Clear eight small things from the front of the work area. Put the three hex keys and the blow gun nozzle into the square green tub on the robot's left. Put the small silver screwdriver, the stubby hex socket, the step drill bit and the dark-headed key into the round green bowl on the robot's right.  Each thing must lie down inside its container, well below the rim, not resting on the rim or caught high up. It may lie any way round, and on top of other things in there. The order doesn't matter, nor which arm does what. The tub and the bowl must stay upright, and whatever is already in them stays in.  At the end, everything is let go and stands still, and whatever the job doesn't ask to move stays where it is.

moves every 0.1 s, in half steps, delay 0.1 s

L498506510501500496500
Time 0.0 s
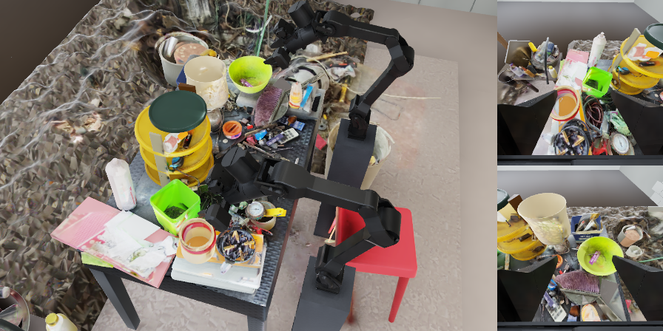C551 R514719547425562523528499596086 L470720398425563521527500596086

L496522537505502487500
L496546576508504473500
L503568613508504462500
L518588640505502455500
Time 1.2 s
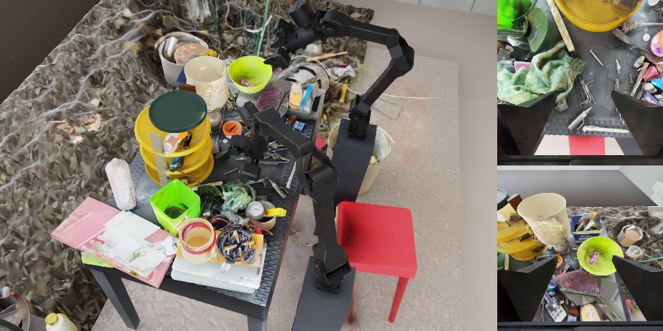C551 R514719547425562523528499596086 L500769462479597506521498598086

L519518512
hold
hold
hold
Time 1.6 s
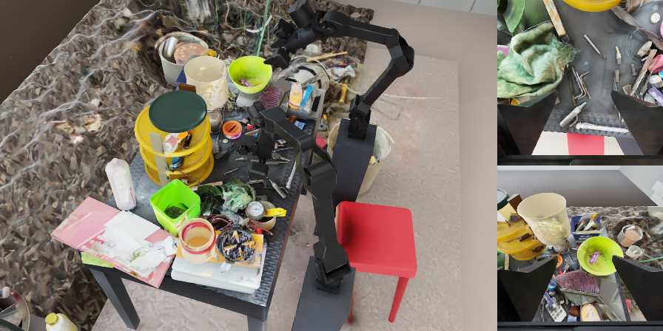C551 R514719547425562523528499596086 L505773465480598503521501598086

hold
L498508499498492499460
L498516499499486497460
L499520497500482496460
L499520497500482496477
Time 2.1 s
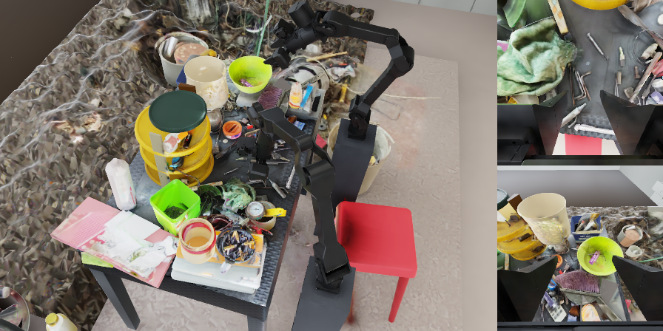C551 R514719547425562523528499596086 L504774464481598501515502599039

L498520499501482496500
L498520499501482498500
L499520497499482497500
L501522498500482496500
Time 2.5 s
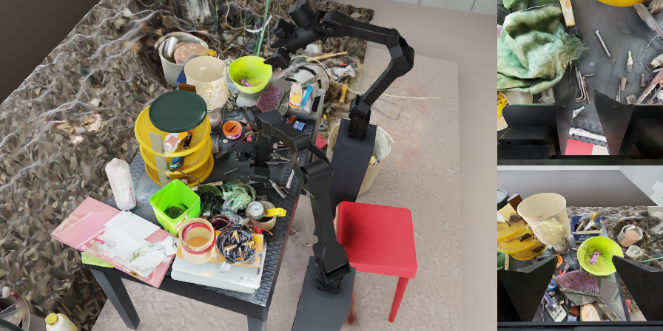C551 R514719547425562523528499596086 L504778464483599499502501600028

L498520499500482496500
L496518499500482496500
L498518499501484498500
L500516500501486498500
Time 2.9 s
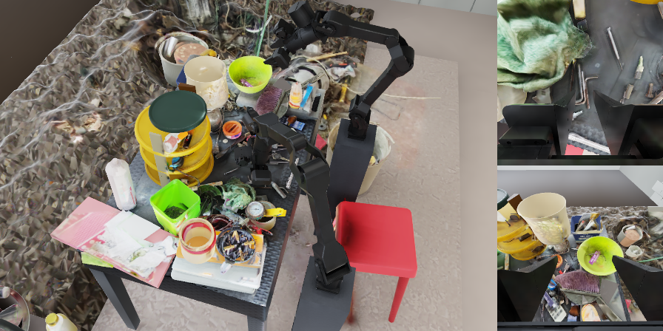C551 R514720547425562523528499596086 L503782464485599497490502599028

L501514498499488497500
L499512497499492497500
L498512499
L498510499
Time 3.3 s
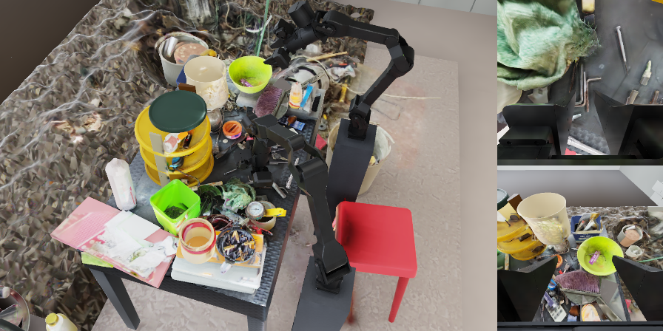C551 R514720547425562523528499596086 L503785463487599495483502598028

L500510500
L500510500
L500510500
L500510500
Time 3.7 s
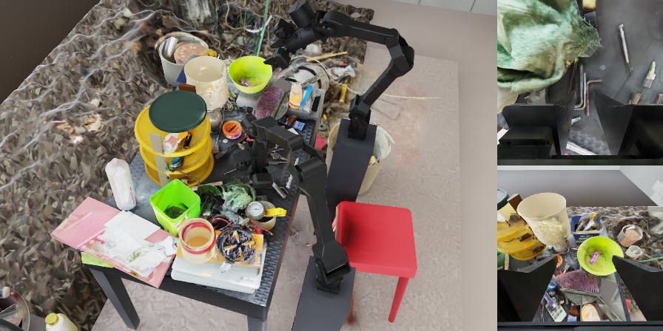C551 R514720547425562523528499596086 L503787463487599495482502598028

L500506500
L500508500
L500508500
L503508499
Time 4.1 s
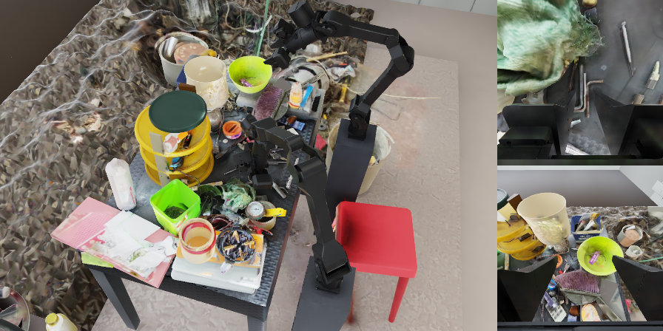C551 R514720547425562523528499596086 L503788463487599495482502598028

L500506500
L500508500
L500506500
L501506498
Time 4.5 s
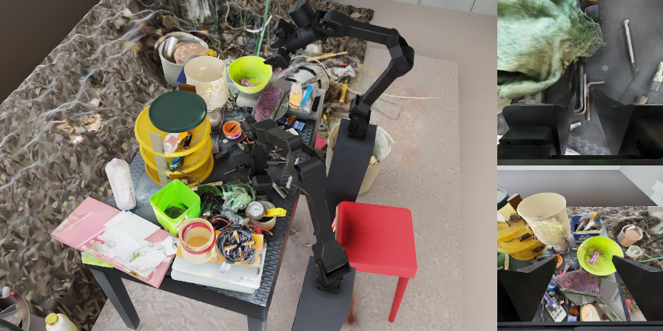C551 R514720547425562523528499596086 L503789463487599495482502598028

L501504498
L503504499
L501504498
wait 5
L503502499500500500472
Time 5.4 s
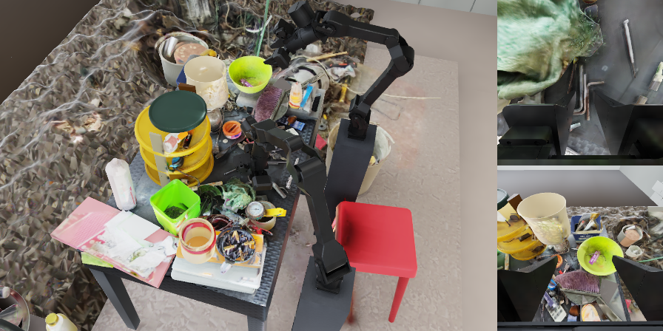C551 R514720547425562523528499596086 L503789463486599496482502598028

L502500501500500500472
L501502498498500499487
L503500499500500500492
L501460498500502500492
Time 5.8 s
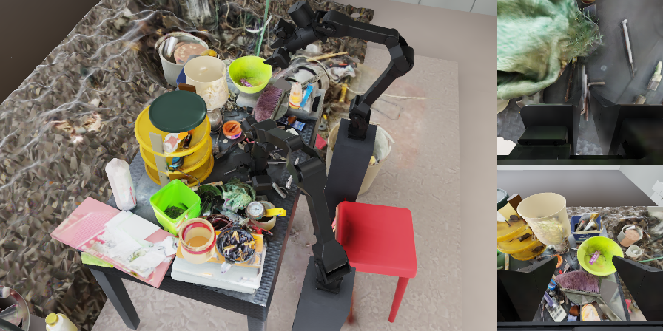C551 R514720547425562523528499596086 L503789464486599496482501598008

L499418497500502500492
L477402487501510503492
L458406475502520507492
L437424458500530511492
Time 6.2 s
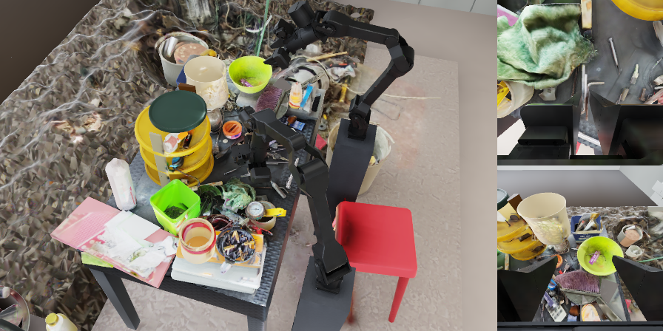C551 R514720547425562523528499596086 L500776462486599496487502599008

L427434450500534511492
L422442446500536511492
L422440448499538513492
L424438449499538513492
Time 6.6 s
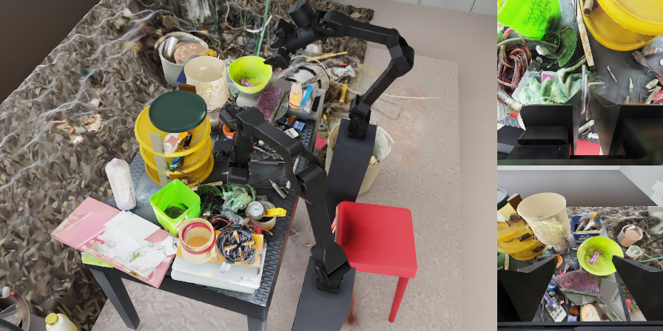C551 R514720547425562523528499596086 L485763452479598500510502599008

L422438446499536513492
L422438446501536513492
L421438445501538513492
L424440449500538511492
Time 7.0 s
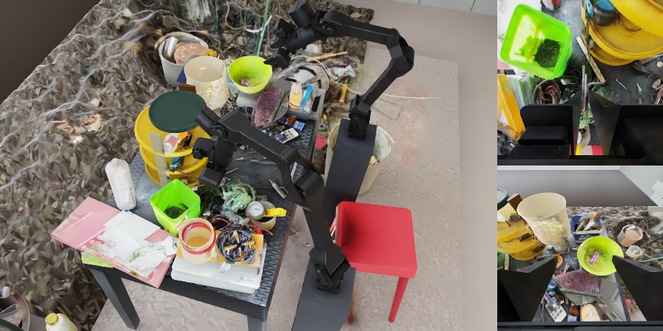C551 R514720547425562523528499596086 L470751441472596506535504594008

L424438447499538513492
L424440447499536513492
L422440446499538513492
L454464469500522506492
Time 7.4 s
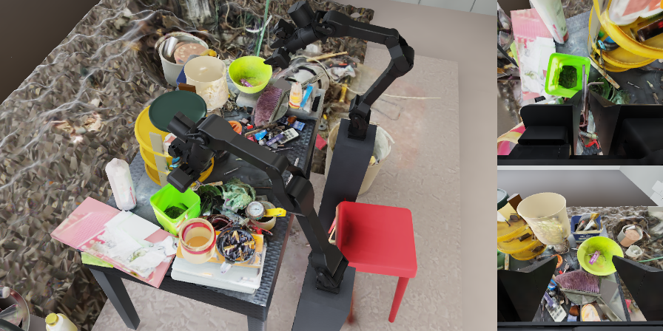C551 R514720547425562523528499596086 L454740430467593514558508581008

L487486490501508503492
L502498505
hold
L500496500
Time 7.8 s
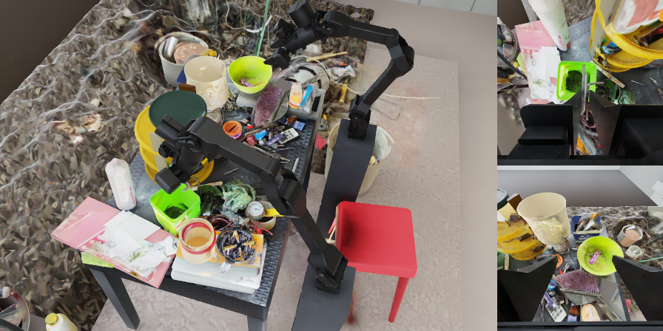C551 R514720547425562523528499596086 L450737428468593517563508577008

hold
hold
hold
hold
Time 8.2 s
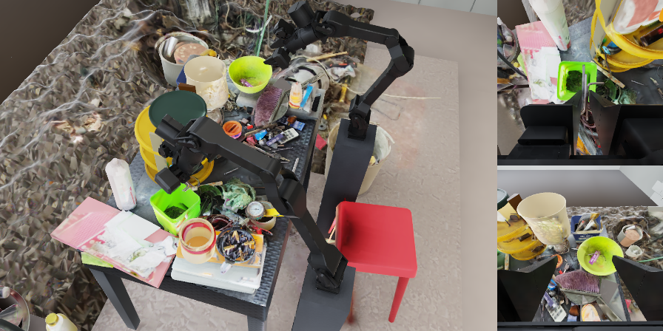C551 R514720547425562523528499596086 L450737428467593517563508577008

L491522501497500497492
L473578502494502487492
L458644503491506475492
L458686497486508469492
L471680493488508470492
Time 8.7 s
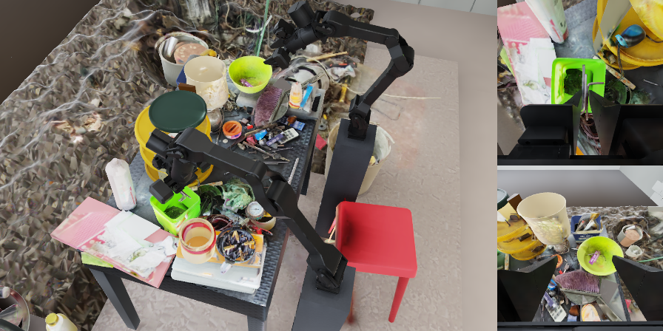C551 R514720547425562523528499596086 L445756428478597513566505575008

L486624492494504478492
L495552496497502490492
L498508499
hold
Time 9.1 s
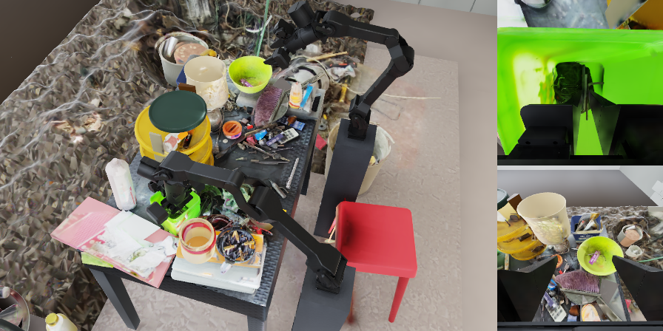C551 R514720547425562523528499596086 L442777426491599509568499573008

hold
hold
L500502500500500500514
L500502500500500500510
L503472499503500503509
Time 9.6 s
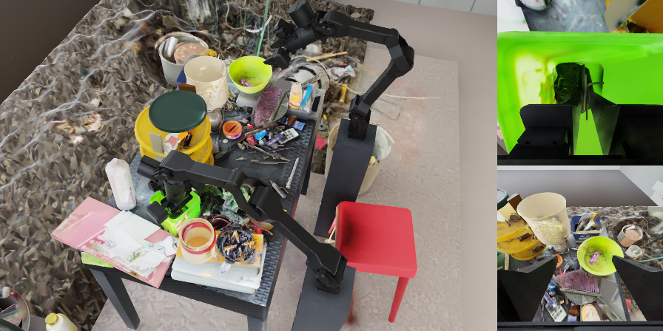C551 R514720547425562523528499596086 L442777427491599509568500573016

L505440498508500507500
L509422499509500510500
L511424500509500510500
L528430507507498509514
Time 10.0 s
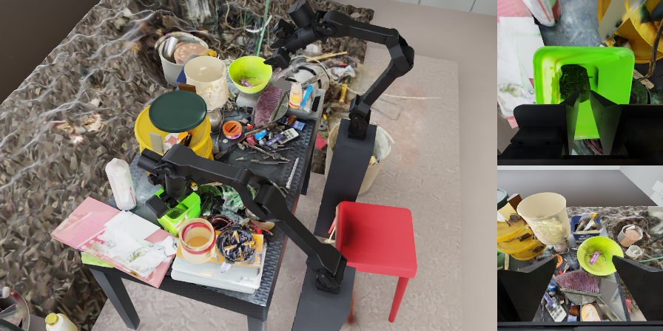C551 R514720547425562523528499596086 L443765426486598513568500573016

L542430512505494509514
L567434522504490506505
L579436524504490506500
L585438525502490505500
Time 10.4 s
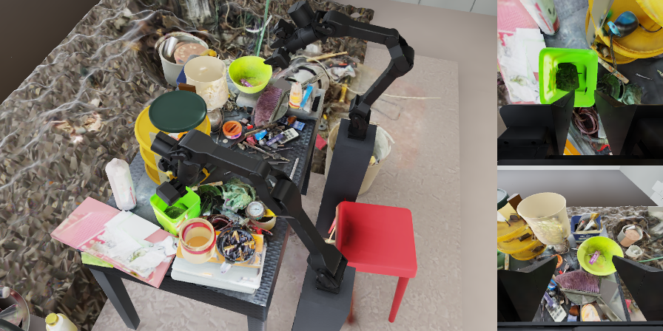C551 R514720547425562523528499596086 L453751429480597516565500576030

L584438527502490505500
L550464515500492504500
L517488505
L499504497
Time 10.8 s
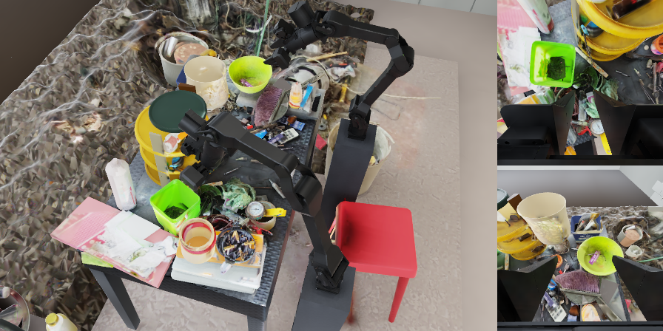C551 R514720547425562523528499596086 L466741434476596516560502580030

L497502501
hold
hold
hold
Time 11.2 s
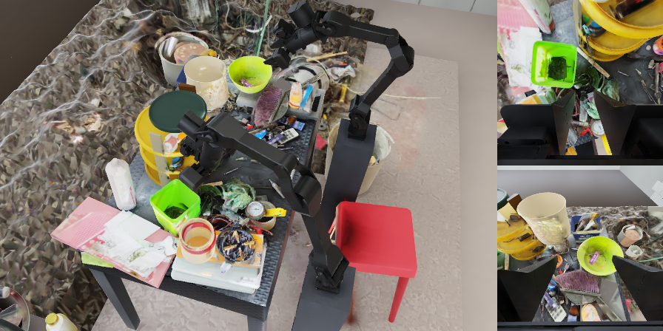C551 R514720547425562523528499596086 L466741433475596516560502580030

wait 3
L512512513500504496500
L542546547493512484500
L587588586485520473500
L630620607475528465500
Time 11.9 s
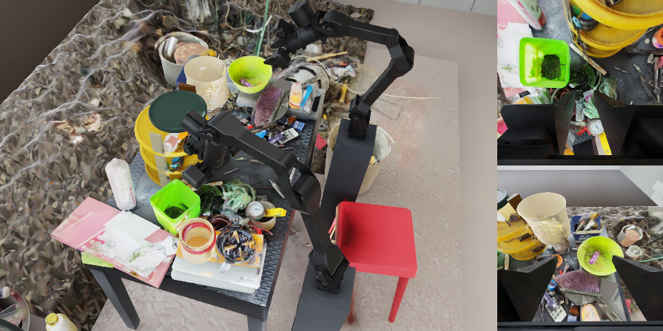C551 R514720547425562523528499596086 L471747439482597513564501576030

L662634602468532462500
L677628580463532464500
L672612550462528472500
L641588525467522481500
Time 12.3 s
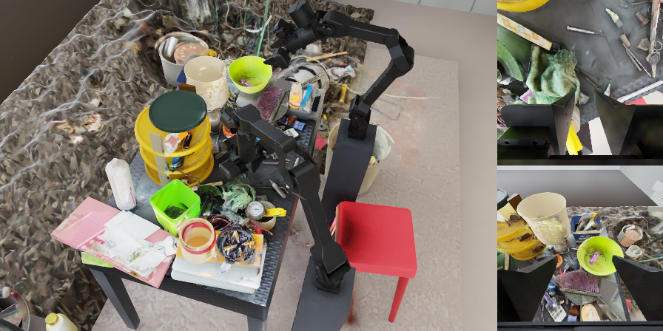C551 R514720547425562523528499596086 L503773457507599492579499561030

L589554509478514489500
L535520503491506494500
L506502500
hold
